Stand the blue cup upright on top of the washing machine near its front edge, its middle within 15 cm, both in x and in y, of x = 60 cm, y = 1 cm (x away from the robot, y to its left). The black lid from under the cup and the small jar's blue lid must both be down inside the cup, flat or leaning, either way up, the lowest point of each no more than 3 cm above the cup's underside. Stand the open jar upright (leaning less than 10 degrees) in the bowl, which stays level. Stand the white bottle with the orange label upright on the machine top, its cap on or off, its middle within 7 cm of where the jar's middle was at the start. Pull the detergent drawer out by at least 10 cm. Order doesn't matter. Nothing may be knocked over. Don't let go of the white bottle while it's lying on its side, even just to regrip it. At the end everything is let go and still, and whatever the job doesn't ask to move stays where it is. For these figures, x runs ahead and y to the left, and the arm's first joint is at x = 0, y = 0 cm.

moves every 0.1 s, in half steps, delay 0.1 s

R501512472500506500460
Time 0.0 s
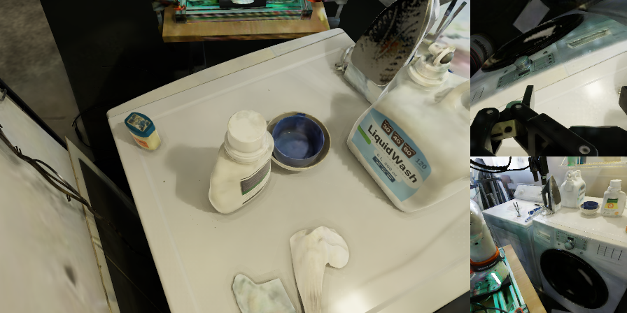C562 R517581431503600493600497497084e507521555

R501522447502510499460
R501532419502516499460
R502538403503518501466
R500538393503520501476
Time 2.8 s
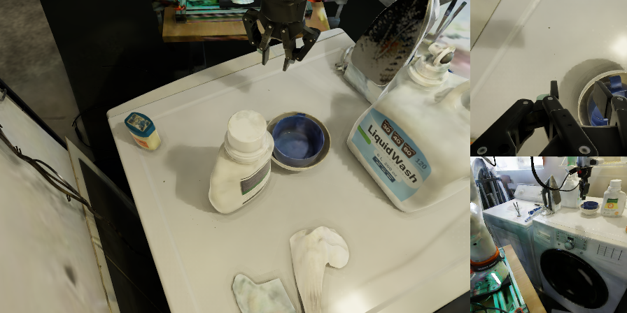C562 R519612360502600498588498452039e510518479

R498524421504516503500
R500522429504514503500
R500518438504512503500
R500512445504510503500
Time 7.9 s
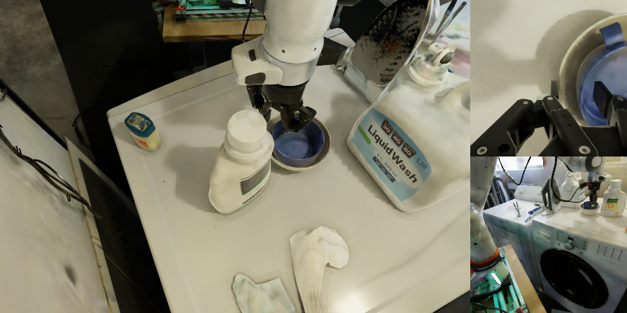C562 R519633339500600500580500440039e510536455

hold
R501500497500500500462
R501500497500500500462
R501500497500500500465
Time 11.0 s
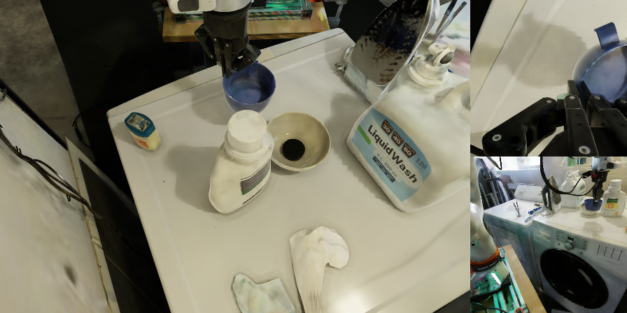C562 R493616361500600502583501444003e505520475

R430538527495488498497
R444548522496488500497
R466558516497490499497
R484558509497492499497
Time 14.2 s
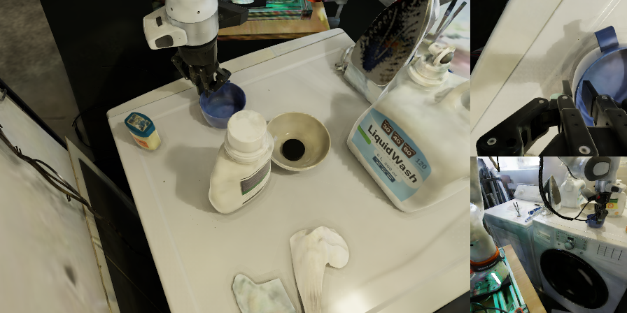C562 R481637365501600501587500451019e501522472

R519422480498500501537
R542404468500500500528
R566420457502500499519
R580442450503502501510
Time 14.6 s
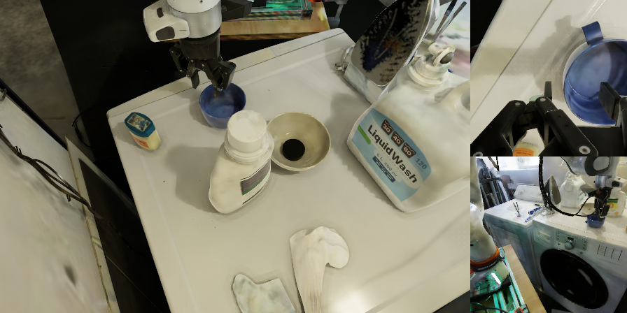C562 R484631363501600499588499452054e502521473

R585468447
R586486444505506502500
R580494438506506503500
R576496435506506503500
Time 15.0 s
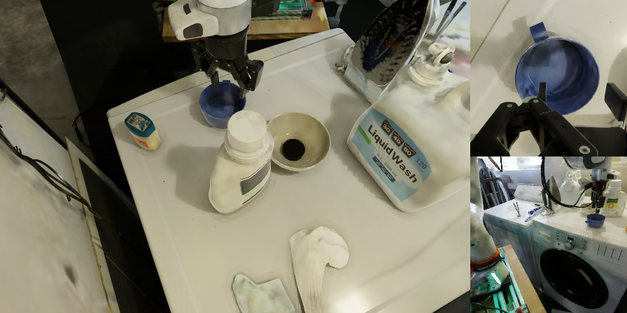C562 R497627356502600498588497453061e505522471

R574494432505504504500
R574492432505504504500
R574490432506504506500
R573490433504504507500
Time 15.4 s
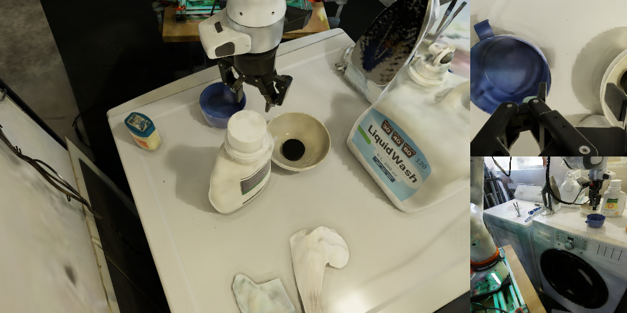C562 R510628348504600498588496453061e507527465

R571490434505504509500
R564490438505504509500
R549490448505504509500
R537496455504504507500
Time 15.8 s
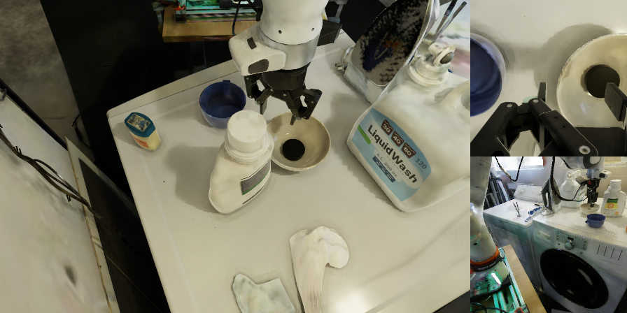C562 R522629341504600498588496453061e510532458

R527502462504506507500
R521504468504506507500
R517502473505504509500
R515500478503504510500
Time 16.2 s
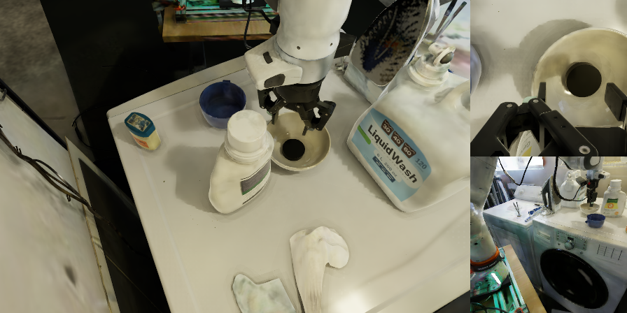C562 R527631336504600499588495452061e512537454

R514496479503504510500
R513494482503504510500
R512494484502504508500
R510494485502504508500
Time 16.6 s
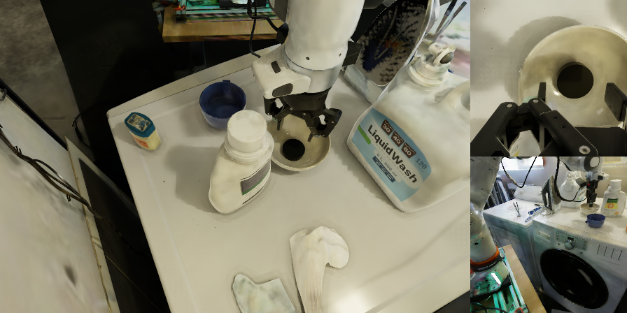C562 R530633334504600499588496452061e513540452

R507492487502504508500
R503490489503504510500
R500488491503504510500
R499486494503504510500
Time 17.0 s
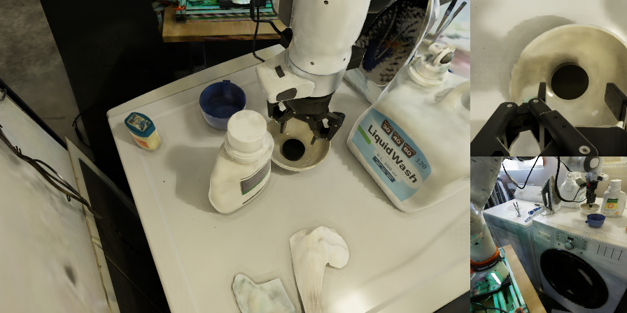C562 R531634333504600499588496452061e513541450

R497484495504504507500
R495484496504504507500
R497486495502504508500
R498490496501502506500
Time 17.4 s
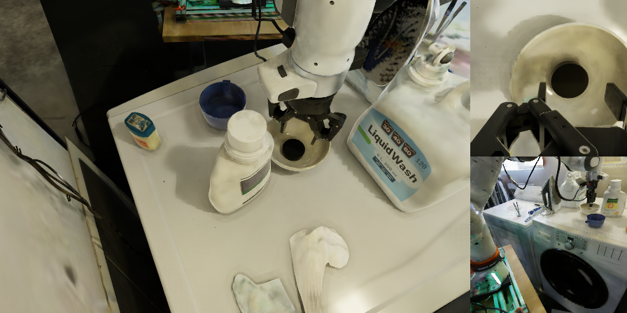C562 R531633333502600500587498451061e514542450

R499496498
hold
R496502500
R496502500
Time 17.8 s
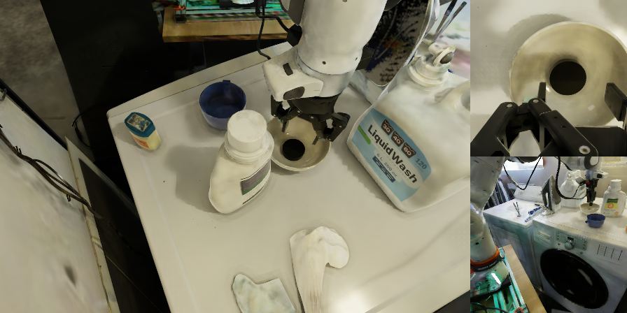C562 R531632332500600500587500451061e514543449

hold
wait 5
R500520500
R500538500
R500546500
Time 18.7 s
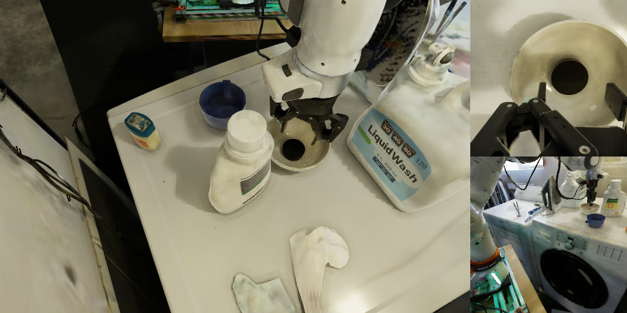C562 R531633332500600500587500451061e514543449

R501552497
R502548495
R502540495
R502532495
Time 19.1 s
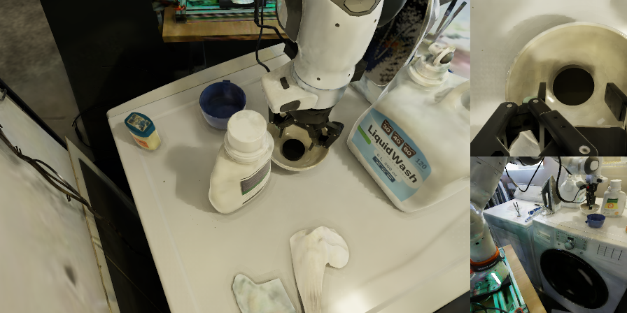C562 R531639333500600502587501451061e515545447

R502528495
R502522495
R502522495
R502522495
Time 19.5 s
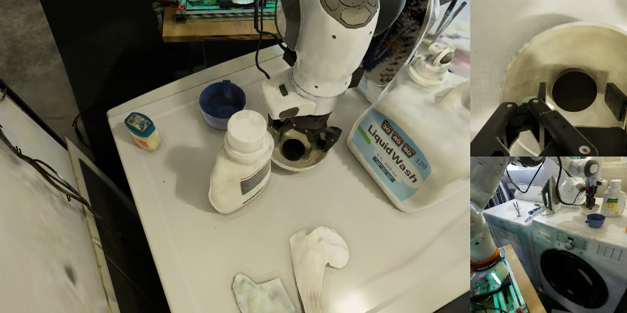C562 R531642332500600502587501451061e515546447

R500522496
R501518497
R501514497
R501510497
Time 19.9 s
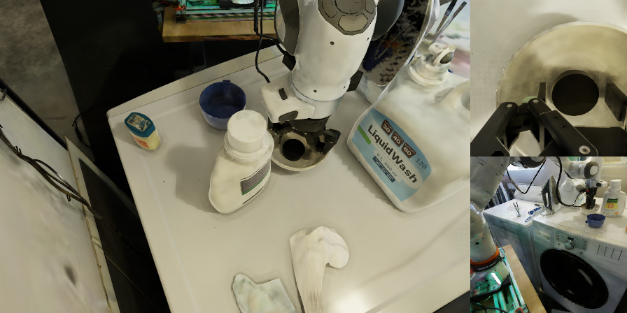C562 R531644332500600502587501451061e515547446

R501508497
R501506497
R499506498
hold
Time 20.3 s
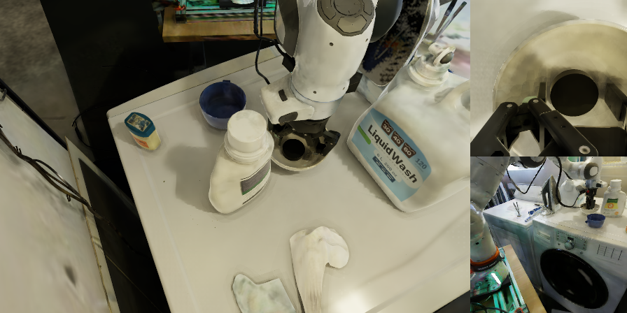C562 R531645332500600501587500451061e515547446

hold
R499496503
R500496504
R500496504
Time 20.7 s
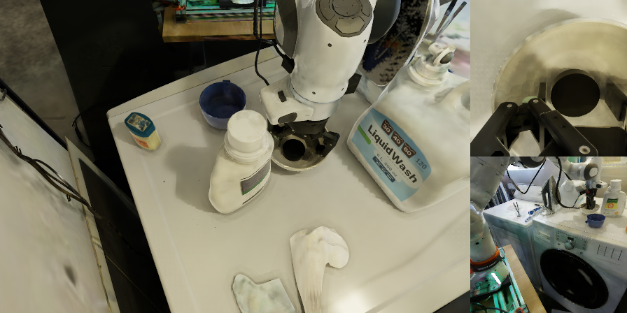C562 R531646331500600500587500451061e515547446

R500496504
R501496502
R501496502
hold
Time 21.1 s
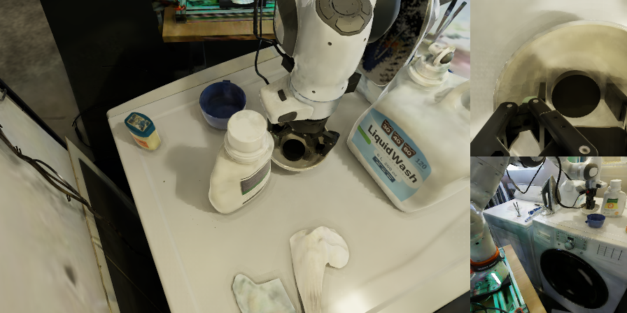C562 R531646332500600500587500451061e515547446

hold
hold
hold
R500502500500500500460
R500500500500500500460
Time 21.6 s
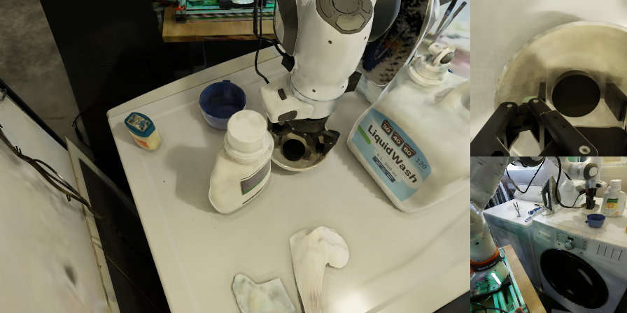C562 R531645332500600500587500451059e515546447

R500500500500500500460
R502500499500500500460
R500500500500500500460
R500500500500500500460
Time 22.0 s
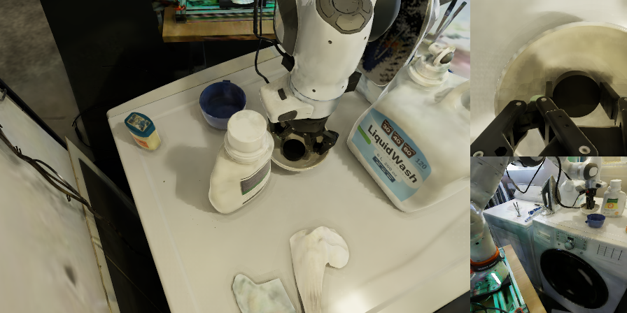C562 R531645332500600500587500451048e515546447

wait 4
R500480500500496500490
R500460500500492500490
R485426510500484500490
R470400524502478499490
R439388547504474500490
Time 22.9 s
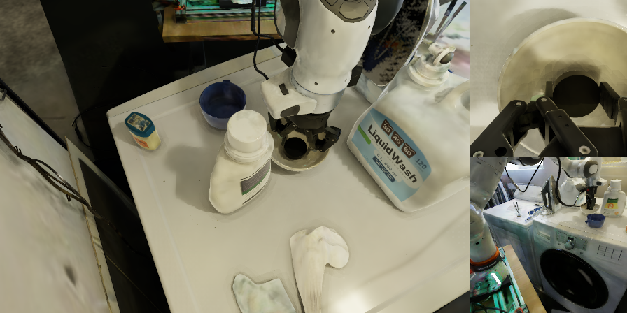C562 R531640331500600498589499455048e514544448

R414388568504472500490
R408412578506474499490
R413436582505474497490
R424454582507476496490
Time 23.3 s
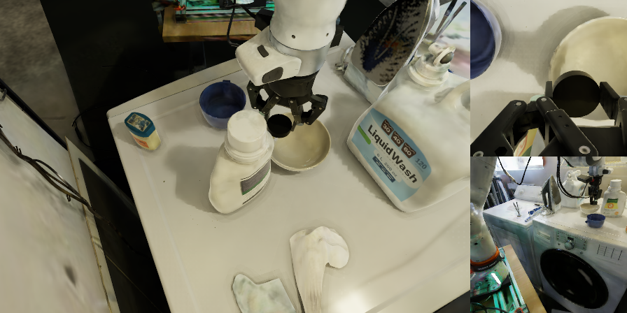C562 R519625336499600497594500467048e511535456

R455474563507482496490
R457494560504484495490
R455510559504482495490
R443522563503480494490
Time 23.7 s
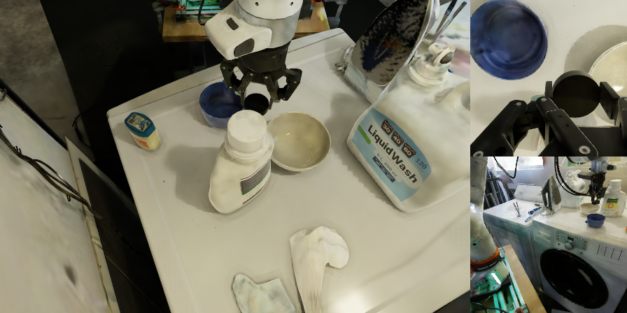C562 R508620345498600500597502476048e507528463

R456518545501484493490
R455524543499484494490
R456532540497484495490
R452542545497482495490
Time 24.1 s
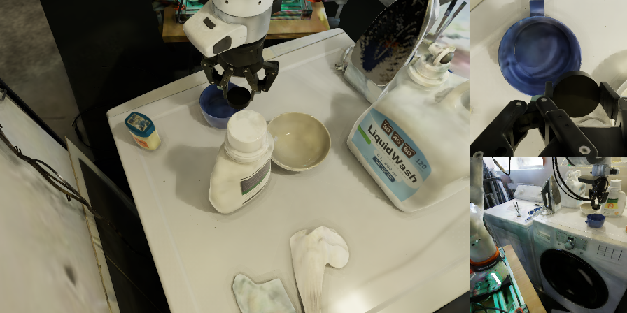C562 R500624352498600501599502484048e505525467

R462532535497488495490
R471540527497488495490
R484540516497488495490
R490544510497488495490
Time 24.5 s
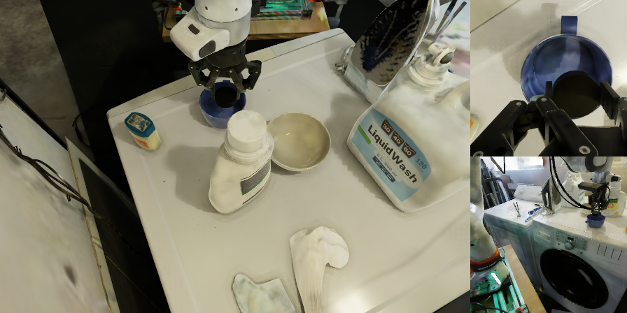C562 R493631358499600501600501491048e503524469

R491540505497488495490
R493532499497490495490
R496528493497492495490
R499526489498494496490
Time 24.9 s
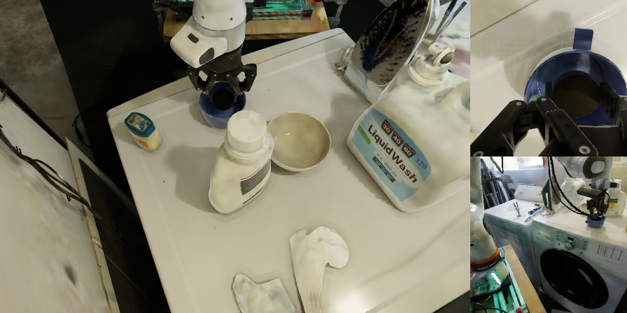C562 R492637361499600501600501497048e503524470

R501524486498496496490
R502524483498496496490
R502524483498496496490
R502526483498496496490
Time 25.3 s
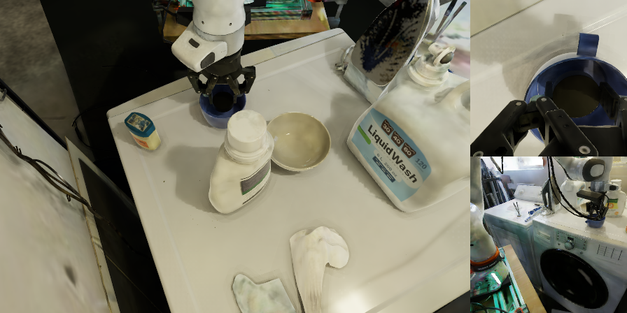C562 R491640361499600501600501499048e503524469

R502522483
R501516481
R501510481
R501506481
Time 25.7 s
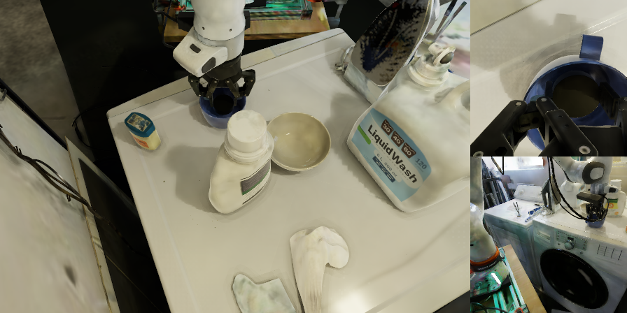C562 R491642362499600501600501500048e503525468

R501504481
R501504481
R500504484
R501502486
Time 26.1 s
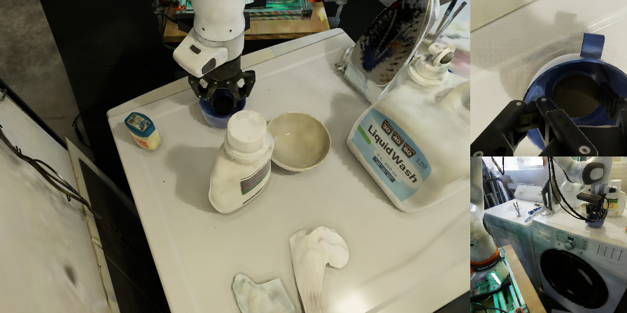C562 R491643361499600501600501501048e502525468

R500502488
R502500492
R503500496
hold
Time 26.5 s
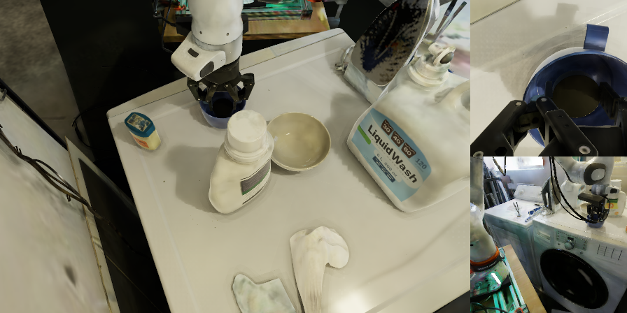C562 R491643359500600500600500501048e502526467

hold
R502498504
R502498504
R500498504
R500498504
R499498503
R499498503
R499498503
R499498503
R500498504
R500498504
R500498504
R500498504
R500498504
R499494503500498500514
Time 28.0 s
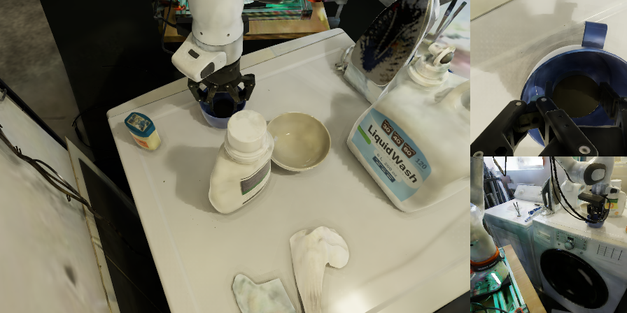C562 R492643359501600500600499501048e502526466

R499492503500498500512
R499468503500488500512
R499446503500478500506
R496414500500464500500
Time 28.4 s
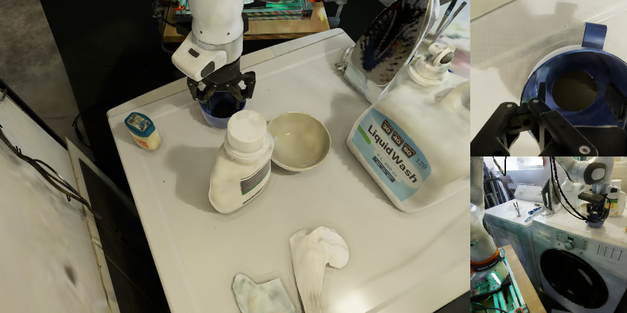C562 R492642359501600501600499503061e502525467

R492392498500454500500
R470400487499446498500
R449418478497444499500
R427454467499446498500
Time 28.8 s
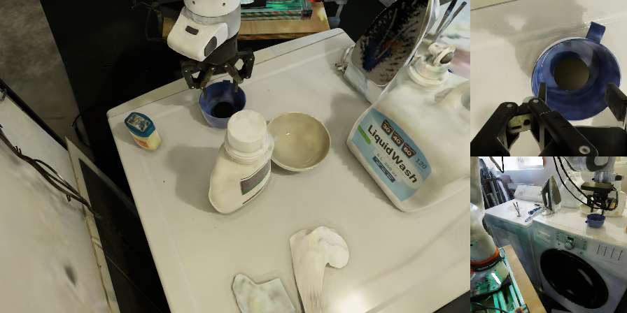C562 R489628358500600500597499526061e502523471

R414484460500450500500
R421502456502458499500
R421512447502460499500
R421514443502460499500
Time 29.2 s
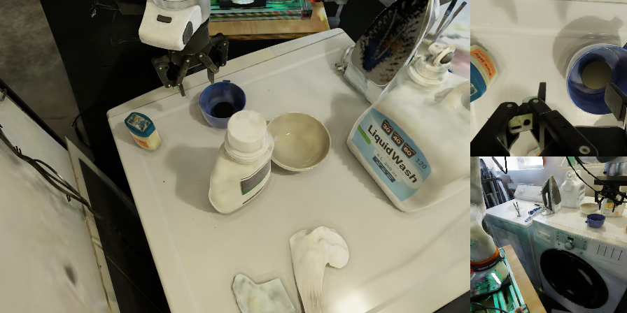C562 R477622355500600500588500548061e498524470

R425512443500462500500
R420510441500460500500
R419508444500460500500
R422508445500462500500
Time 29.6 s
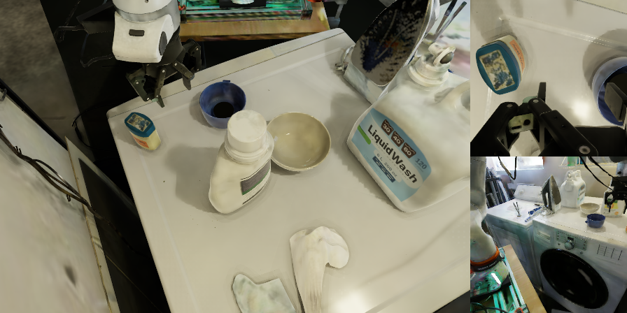C562 R466622350501600501577499564061e494529464

R443510454500472500500
R452510458500476500500
R458512461501480502500
R462510464499480503500
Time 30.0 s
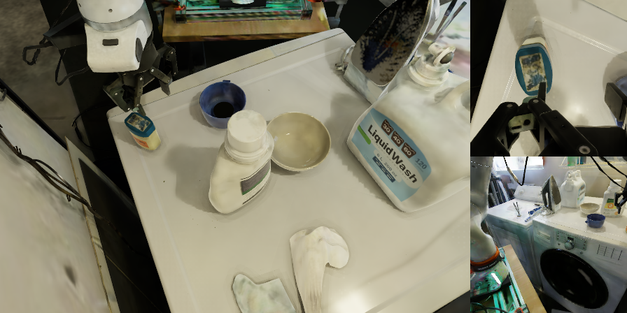C562 R457622346502600501567498574061e489534459

R464510467499482503500
R466510471499484503500
R469510473499488503500
R470510475500488504500
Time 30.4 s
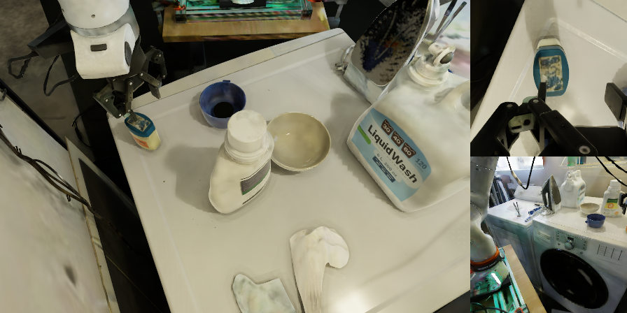C562 R453621343502600500561498579061e487537457

R472510479500488504500
R472510479502488504500
R476512481502490504500
R480512481500494504500
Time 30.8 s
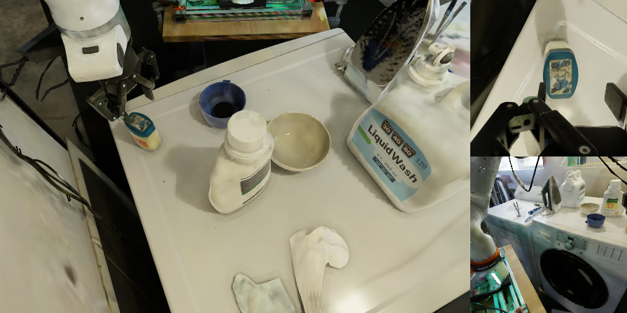C562 R451621342503600500557498582061e486539455

R484512484500496504500
R488512486
R490512490
R490512490
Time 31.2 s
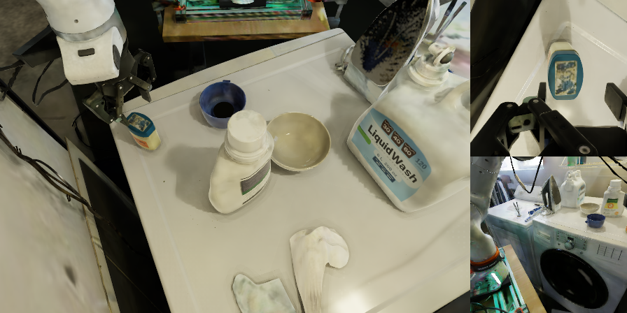C562 R450621341503600500556498583061e485541454

R491510491
R494508494
R495504496
hold
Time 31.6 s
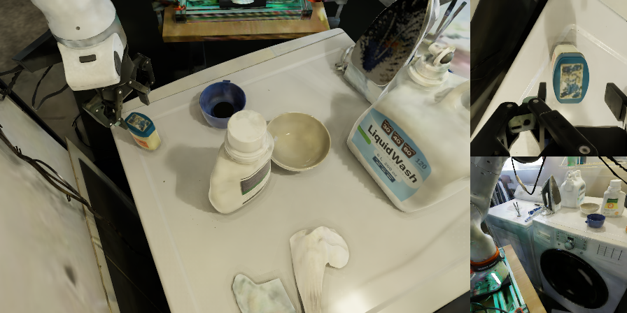C562 R448623340501600501555499583061e485542453

hold
hold
hold
hold
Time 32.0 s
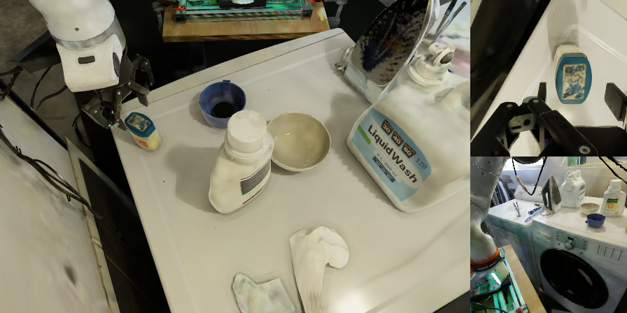C562 R448623339501600500555499583061e484543453

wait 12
R502512504
R502522504
R502530504
R500530500
R497528495
R497524490
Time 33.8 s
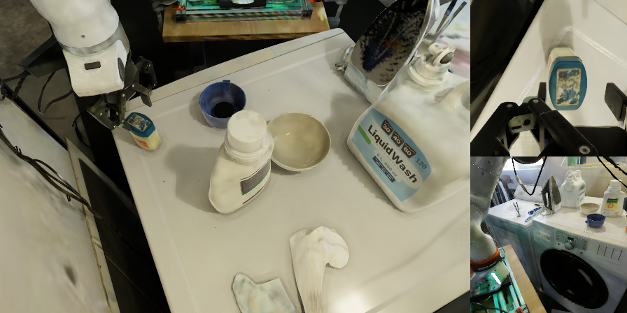C562 R449626341502600503555497583061e484543453

R495524487495500503500
R495524487495500503500
R493526488495498503500
R492520486495500503500
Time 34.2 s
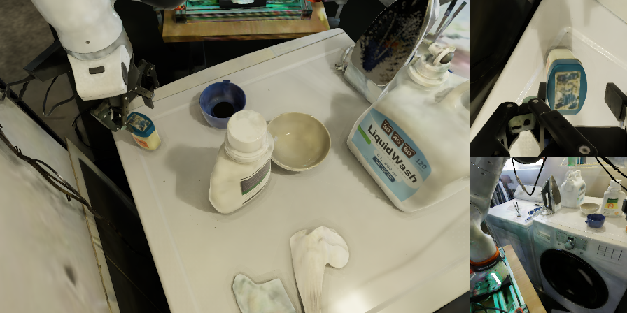C562 R449628342502600503555496583061e484543453

R492516486495500503500
R492514486495500503500
R492514486495500503500
R492514486
R492514486
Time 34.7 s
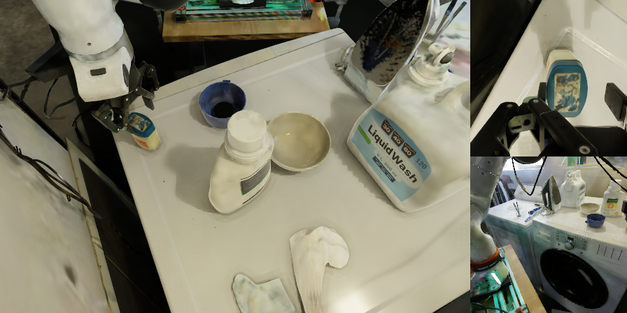C562 R449629341501600503555497583061e484543453

R494512489
R496512493
R498510496
R500510500
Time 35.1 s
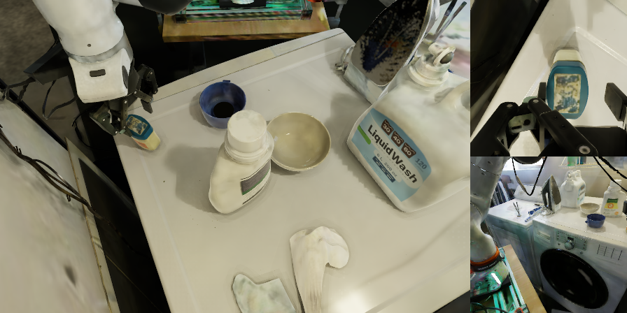C562 R448630340500600500555500583061e484543453

R503508501
R504508503
R504508503
R504502503
R504496503
R504492503
R504486503
R504480503
R504476503
R504476503
R504476503
R504476503
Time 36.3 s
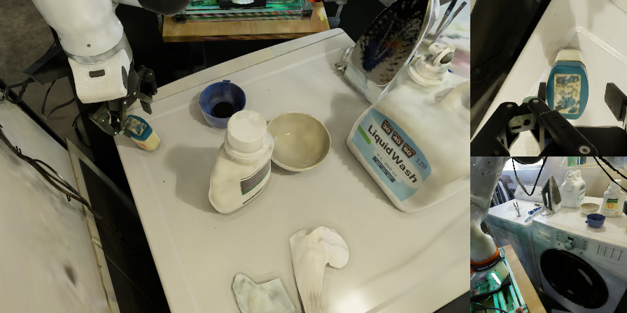C562 R448630339500600500555500583061e484543453

R504476503
R505478504
R504482503
R504488503
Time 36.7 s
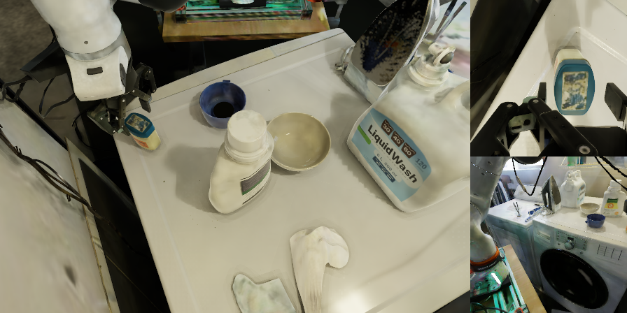C562 R448628339500600500555500583061e484543453

R504494503
hold
hold
hold
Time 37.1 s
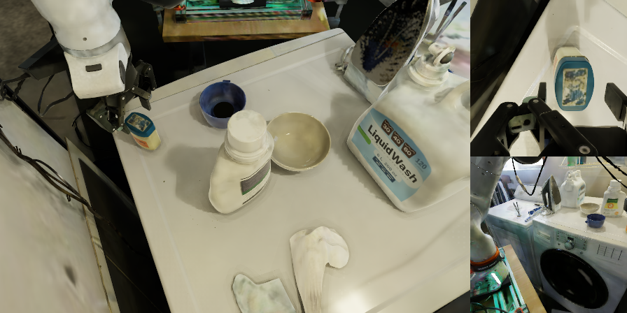C562 R448627340500600501555499584061e484543453

hold
R499508503500500500512
R499514503500500500512
R499518503500500500509
R499522503
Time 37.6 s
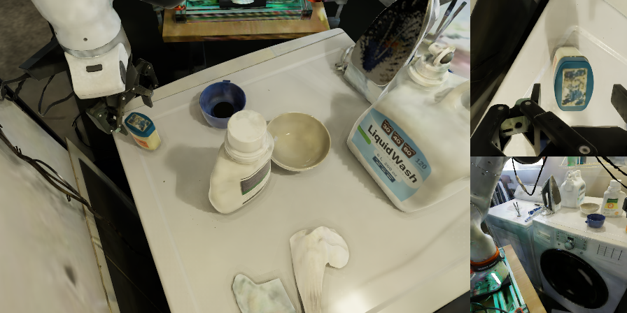C562 R448627340500600501555499584072e484543453

R498526501
R496526497
R497522495
R495518491
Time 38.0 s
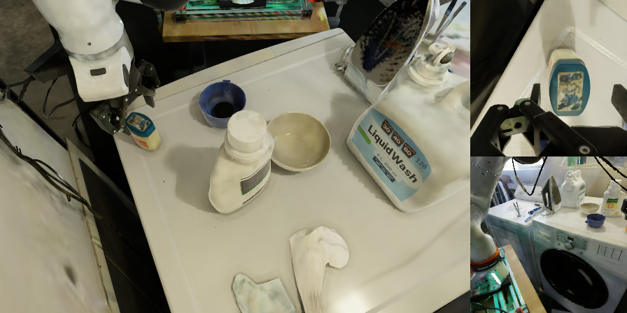C562 R449629341501600503555497584072e484543453

R494514489
R493512488
R493512488
R493512488
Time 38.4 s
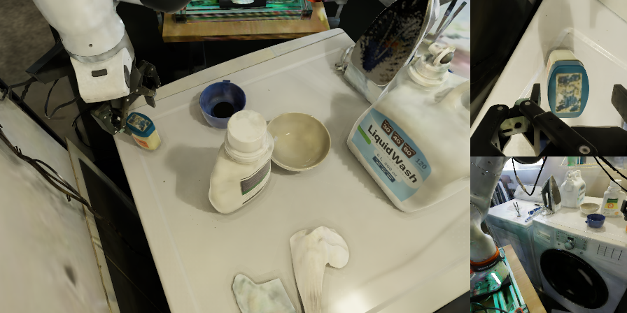C562 R449629341501600503555497584072e484543453

R494512489
R496510493
R498506496
hold
